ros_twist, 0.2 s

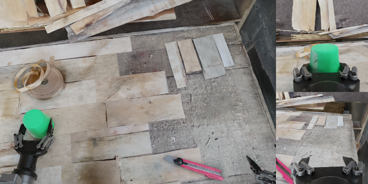R 297 -324 103, 79 23 -57, 28 -96 -1, 90. L 457 330 29, 98 -9 -19, -9 -100 0, 75. Camera 156 31 857, 42 -3 -91, -6 -100 0

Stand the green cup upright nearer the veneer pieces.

right_twist: {linear: {x: 0.000, y: 0.000, z: 0.000}, angular: {x: 0.00, y: 0.00, z: 0.00}}
right_gripper: {position: 0.090}
left_twist: {linear: {x: 0.002, y: -0.011, z: 0.037}, angular: {x: 0.00, y: 0.00, z: 0.00}}
left_gripper: {position: 0.034}
